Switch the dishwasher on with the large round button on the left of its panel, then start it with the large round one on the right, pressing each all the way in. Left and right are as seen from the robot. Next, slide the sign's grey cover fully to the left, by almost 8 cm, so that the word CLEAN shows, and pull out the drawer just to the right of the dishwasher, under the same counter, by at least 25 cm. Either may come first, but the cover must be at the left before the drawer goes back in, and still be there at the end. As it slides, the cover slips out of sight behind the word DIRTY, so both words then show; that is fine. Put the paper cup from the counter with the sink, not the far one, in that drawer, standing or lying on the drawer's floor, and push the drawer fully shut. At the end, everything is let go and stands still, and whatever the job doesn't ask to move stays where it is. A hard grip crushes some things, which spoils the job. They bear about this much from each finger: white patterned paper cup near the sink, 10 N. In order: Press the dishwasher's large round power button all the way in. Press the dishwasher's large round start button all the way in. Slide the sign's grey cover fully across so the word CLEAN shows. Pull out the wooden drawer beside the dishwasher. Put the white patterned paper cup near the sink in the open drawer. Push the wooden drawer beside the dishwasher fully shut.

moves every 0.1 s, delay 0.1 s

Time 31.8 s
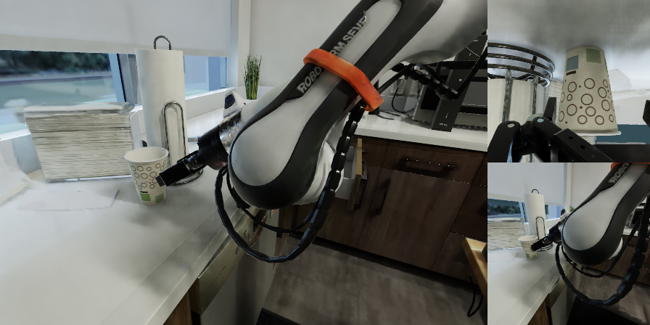C523 R464556358424556532461499408084e592462322

hold
R500498499
R500498499
hold
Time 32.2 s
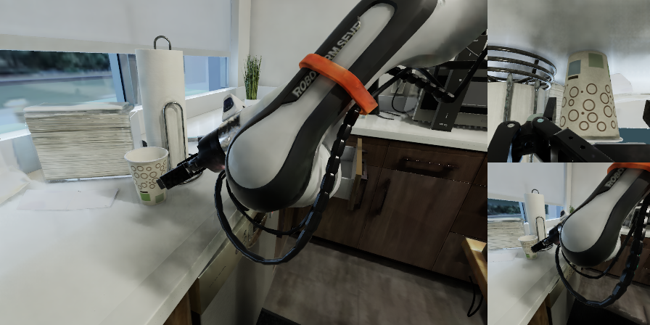C523 R464557358424556532461500408084e591463322

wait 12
R493501504500500501500
R485504507501500502500
R476506511501500503500
R468510514502500504500
R463513516502500505500
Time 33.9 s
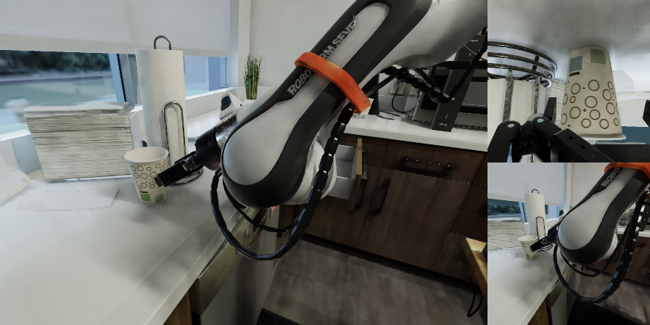C523 R462557360423556532461500408084e590464322

R461515517503500505500
R463515516503499505500
R465514515503499504500
R473511512503499503500
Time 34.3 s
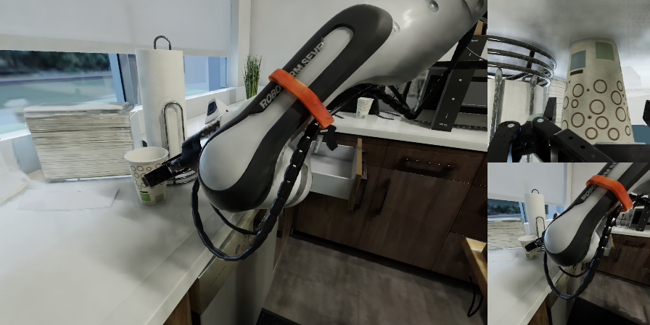C523 R454559363422553533460499408084e586470323

R481508509502499503500
R487505505502499502500
R490505504
R492504503502499501493
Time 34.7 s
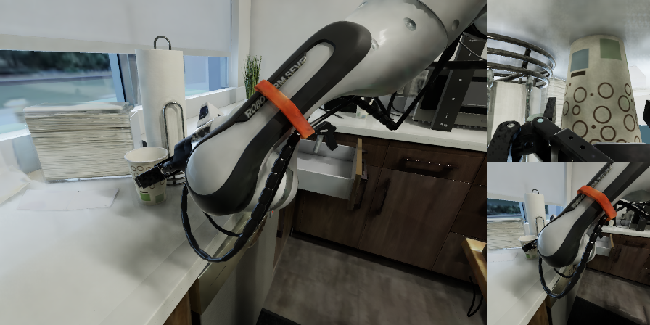C523 R450560365421552534460499408084e583475324

R493505503502499501493
R495505503502499501494
R497504503
R498502503
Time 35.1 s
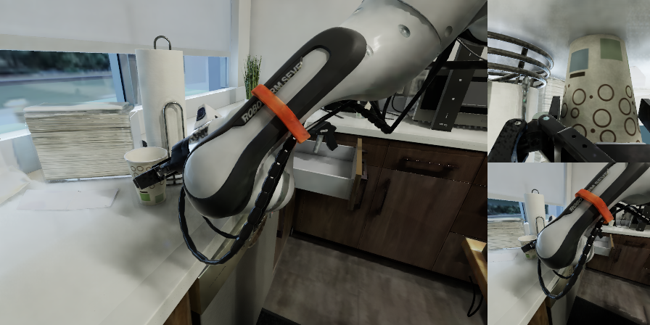C523 R449561365421551533462500408077e582476324

R500499502
R501497502
R502497501
R502498500
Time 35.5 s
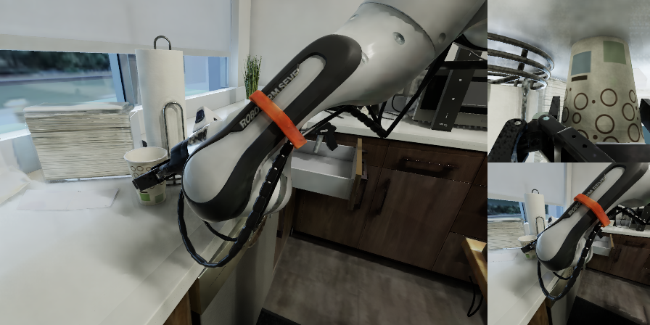C523 R448562365420550534462501408077e582477324

hold
R501493499
R501486498
R503470497
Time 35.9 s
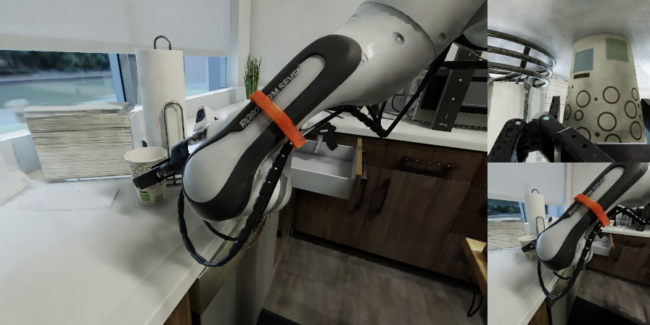C523 R448561366420550534461501408077e582477324

R506456496
R507462496
R509476494498500497500
R511491494498500496500
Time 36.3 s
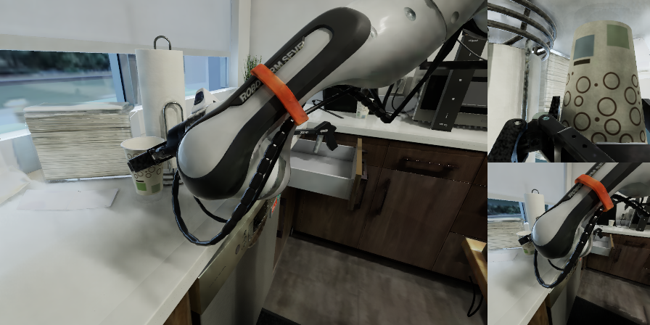C523 R447551366419547535461500408077e584474323

R512501494498500495500
R512504495498500495500
R511503495498500496500
R509500495499499497500
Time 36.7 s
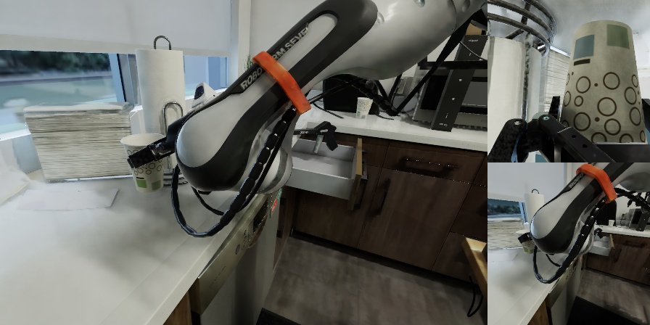C523 R448550366419548535460500408077e584472322

R507498496
R504498498
R502499500
hold
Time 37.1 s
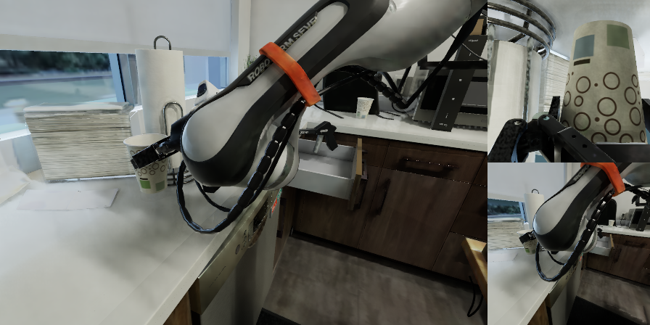C523 R450550365420550534461500408077e586469321

hold
R498502501
R498501501
R498501501
R498501501
R498501501
R498501501
R498501501
R497501500
R497501500
R497501500
R497500500
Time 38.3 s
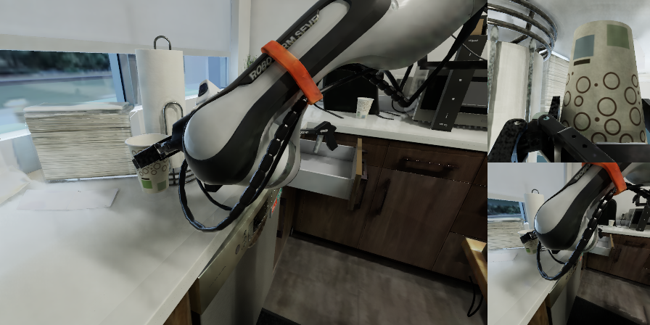C523 R450550365421551534461500408077e586469321

R497499500
R497498500
R497498501
R498498501
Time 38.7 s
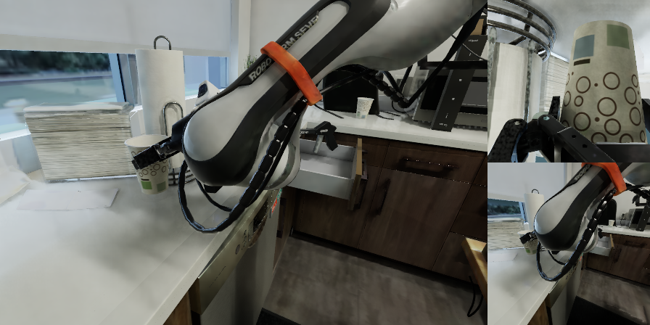C523 R450550365420551533461500408077e586469321

hold
hold
hold
hold
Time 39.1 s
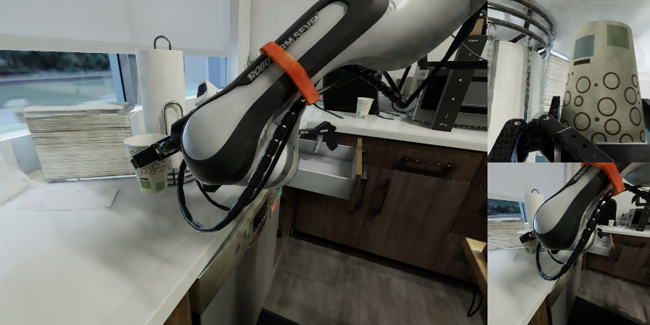C523 R449550365420550533461500408077e586469322

hold
R512500501500502500500
R523500501
R544501501500504500500
R563501501499505499500
R584499500498507498500
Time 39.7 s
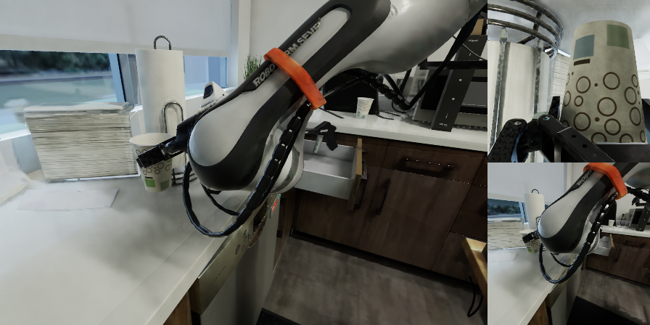C523 R453550367420548537459501409077e587468323

R599496499497508497500
R603495509497510497500
R603495520497511497500
R592496541497516497500
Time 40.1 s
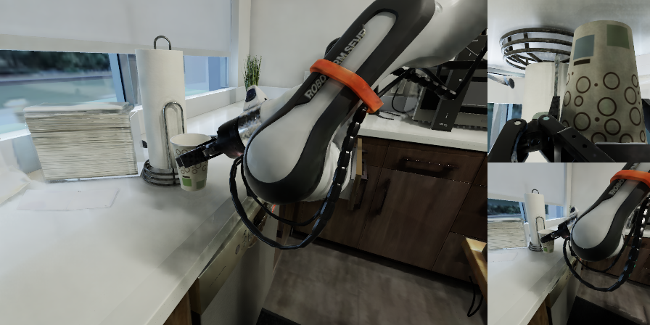C523 R475550371424547544450501413077e595460326

R580496558497520498500
R569496569497523498500
R561496575497524499500e509490494
R556496577498524500500e503495495
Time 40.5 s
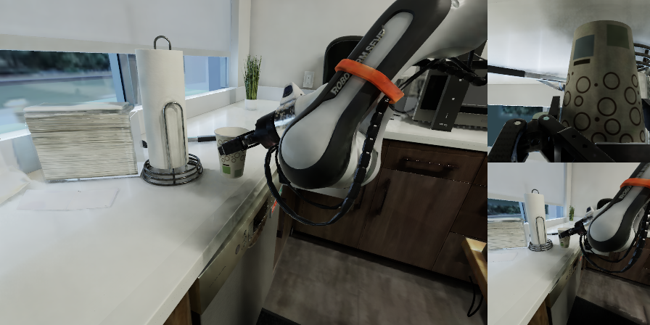C523 R495550390434549557435501424077e602455328

R551496578498524500500
R547497578497524501500
R543498579497524501500
R540500580497523501500
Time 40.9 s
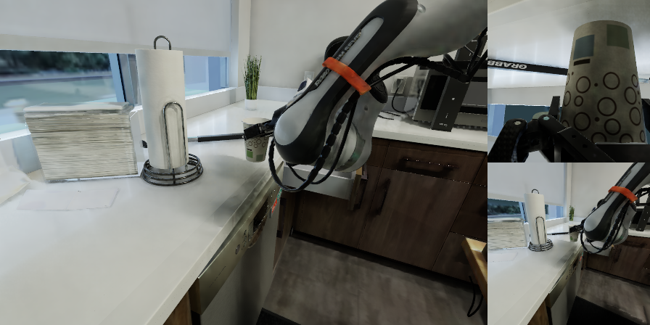C523 R511549415450549571419501442077e602456330

R539502582498523500500
R540503581498524500500
R541503580499526501500
R544503576499524501500
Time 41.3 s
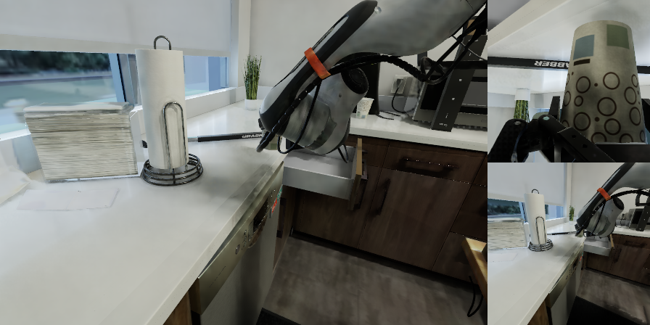C523 R526549439469550581407501464077e599460334

R547503572500522501500e478535515
R554504567500518501500e488527517
R561504562501515502500
R568504552500514502500
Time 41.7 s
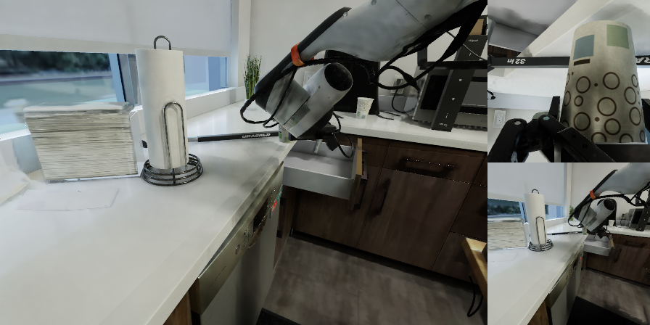C523 R543550461489550586401502486077e595468339

R576506545499514502500
R576513537499515503500
R573520532499516504500
R557537523499511504500
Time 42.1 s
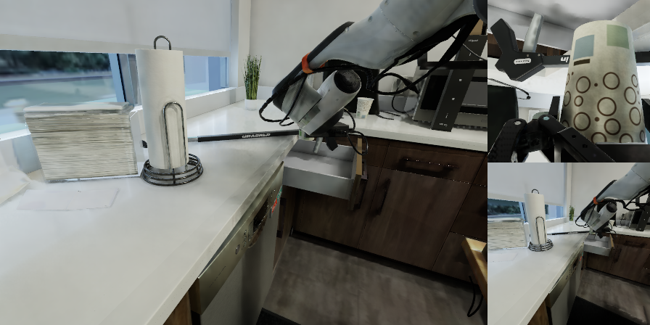C523 R566553475502549587400503500077e597472345

R542550517499507504500
R523561509499503503500
R514569502499502502500
R507570498
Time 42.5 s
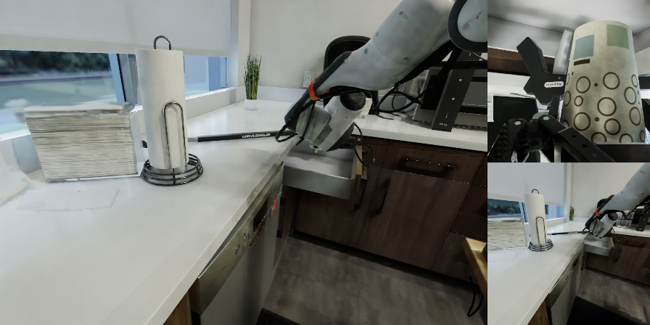C523 R578567482507550586400502506077e598479352

R503567497501502502500
R501558500501502503500
R500548503502502503500
R499534504502502503500
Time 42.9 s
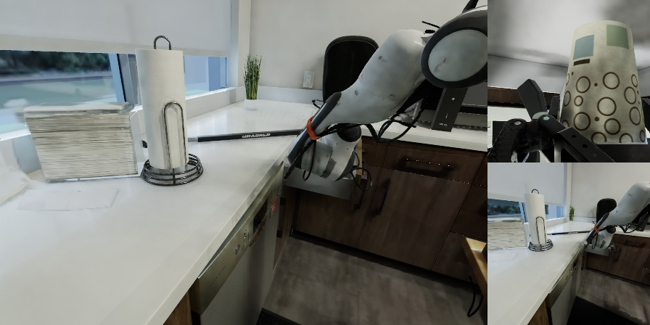C523 R580588480507552585400503506077e595492357

R499524503502502503500
R498516501502501503500
R501515501502501503500
R502508501502502503500e495511498
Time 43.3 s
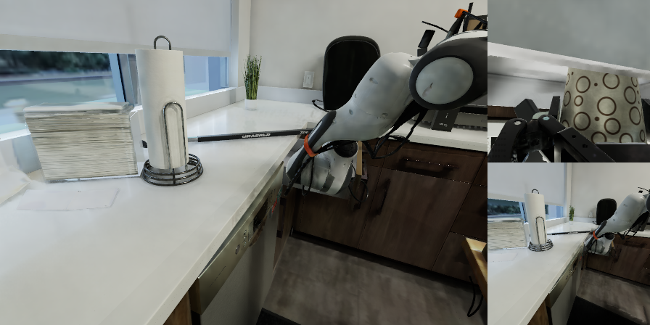C523 R579598479507551586400503506077e594499359

R502503502501502503500e495506496
R501498503501502502507
R500495503501501502507
R500495503501501502506
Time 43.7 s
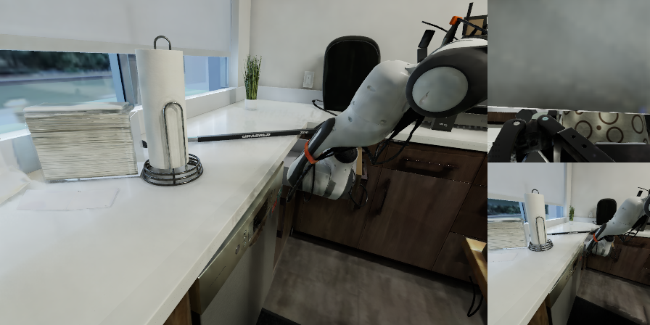C523 R580600479507551586400502507081e594502359

R500495502
R500497502
hold
hold
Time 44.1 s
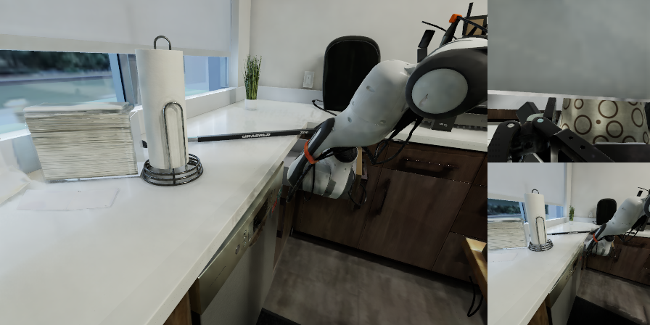C523 R579599480507550587400500508084e593502358

R501501499
R501501498
R501501498
R500500486
R499499475
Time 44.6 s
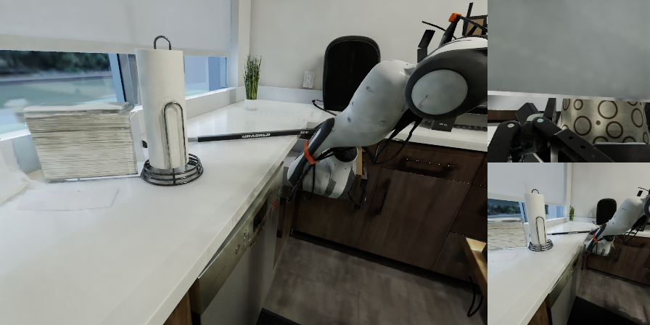C523 R579599480507550586400500508084e593502358

R497494458
R496487444
R496485452e492466481
R498485466e495470485
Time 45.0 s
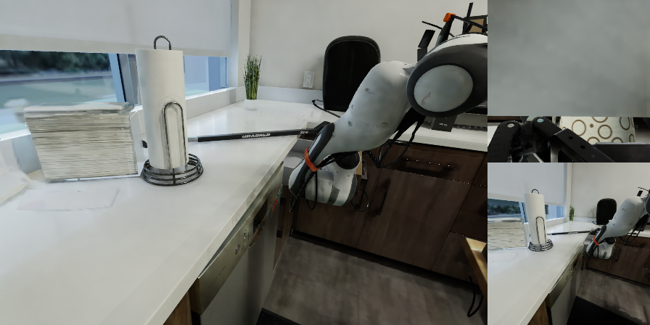C523 R579600471507549587400500508084e591500356

R501486480
R504488489
R505491493
R504492495
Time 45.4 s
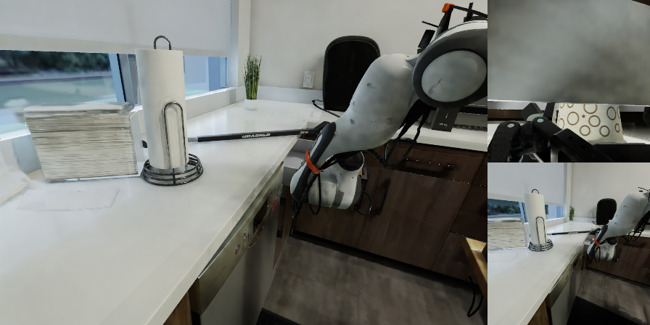C523 R578599466507550587400500508084e590496352

R502493495
R501494497
R500496498
R499499499
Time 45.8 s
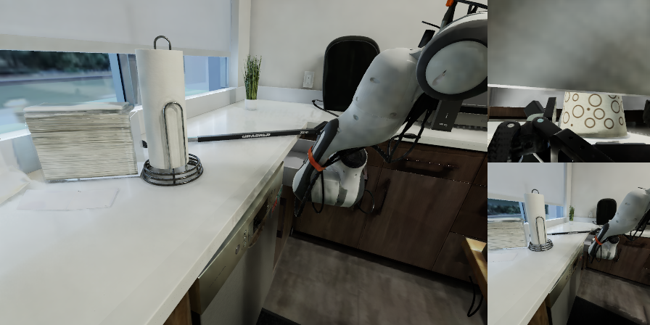C523 R579597465507550586400500508084e590494352

R498501499
R498502500
R498502500
hold
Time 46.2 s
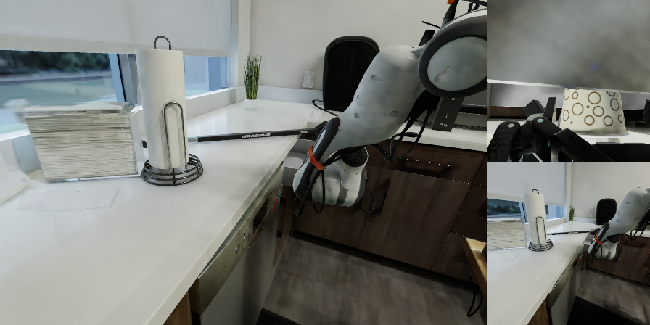C523 R578596464507551586400500508084e590493352

hold
R501501502
R501501502
R500501502
hold
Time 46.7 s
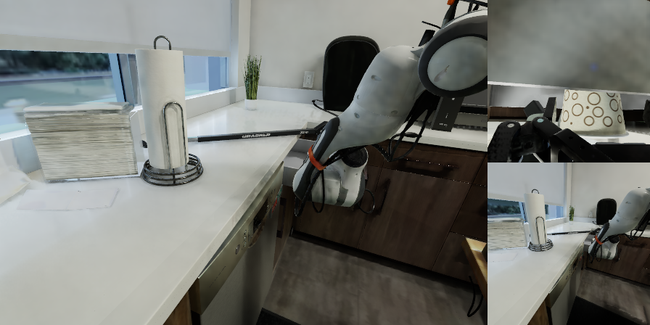C523 R579596464507550586400500508084e590493352

R499501502
R499501502
R499501502
R499500502
R499501502
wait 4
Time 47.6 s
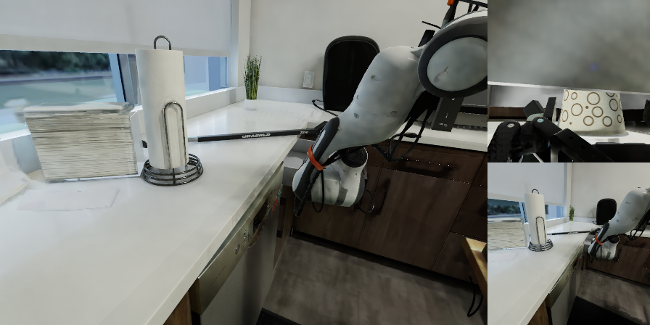C523 R578596464507550586400500508084e590493352

hold
hold
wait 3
R500488492499498499500
R499477485498496499500
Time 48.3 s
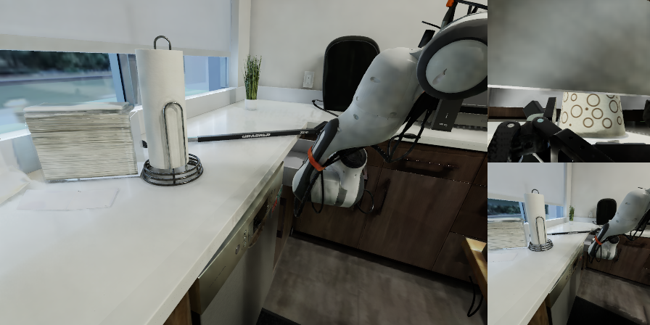C523 R578597464507550586400500508084e591493352

R509465475494490499500
R520455464490485499500
R542450455486481499460e565398491
R560447447483478499460e586390487
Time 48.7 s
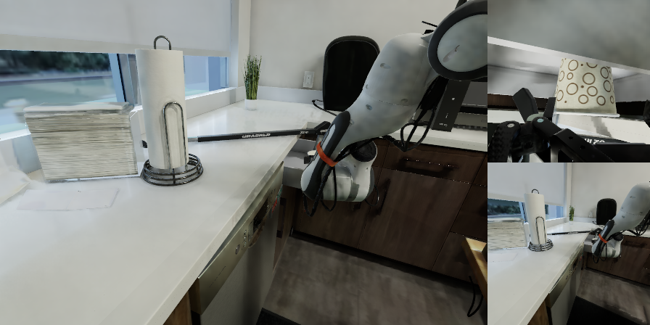C523 R578589463498550587400503496083e596484353

R574456439481477499460
R583465433480477498460
R586483431481479498460
R584497433483481499460
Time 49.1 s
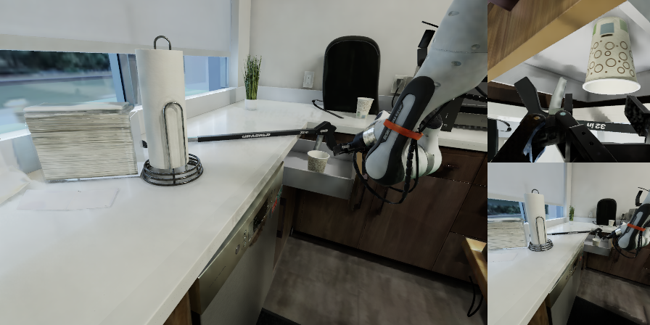C523 R597577455479560577405505470049e621462355

R575518440485483499460
R567534448487483500464
R542555464491487501473
R522571478496490503482
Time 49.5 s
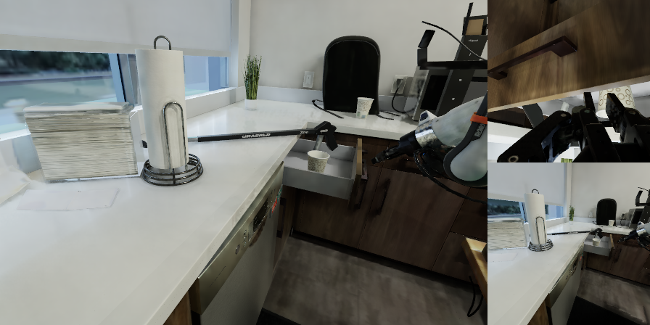C523 R622580441466569564413503451013e645456357

R501584491499492504492e517574560
R489592499501492504500e516588561
R482580506502492504500
R480564512504493504500
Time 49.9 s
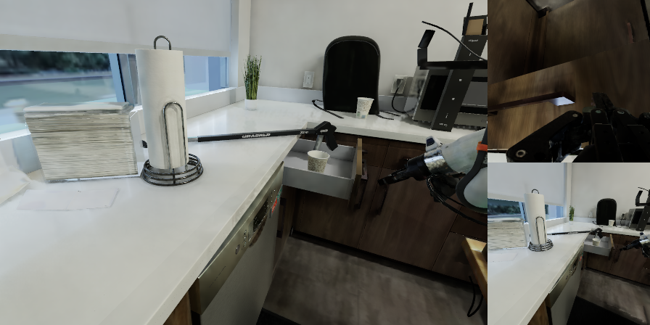C523 R625601437459569560418501443000e652470370

R475538516504494504500
R471518518504494504500e514530512
R472505516503496503500e515516505
R476500513502497503500
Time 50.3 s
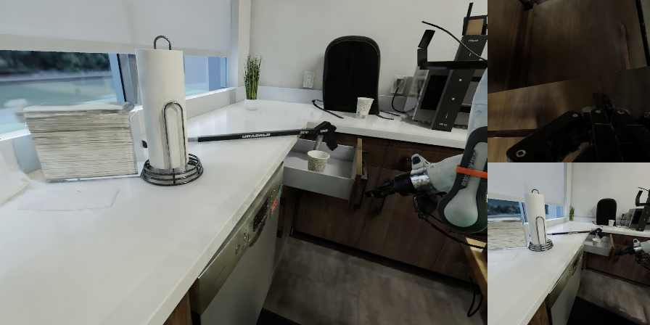C523 R617612441452564560422500437000e655486378

R481502509
R482505506500499501500
R474507508e504507502
R463507512e499507503
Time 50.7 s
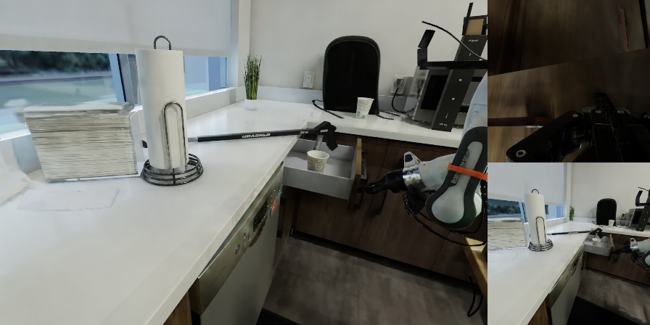C523 R612610445449561561424501435000e658488378

R444507521
R429506527
R416506532
R408506536
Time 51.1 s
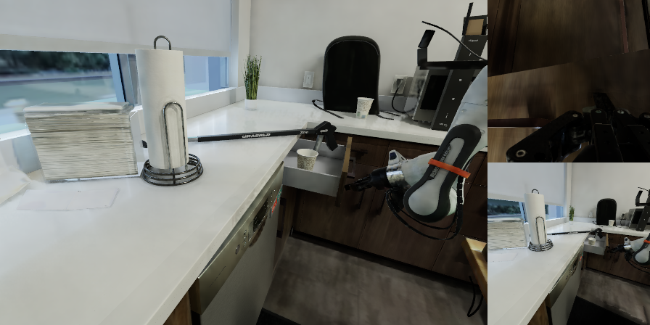C523 R600611451449561561423501436000e656490379

R404506537
R403506538
R406506536
R409506535
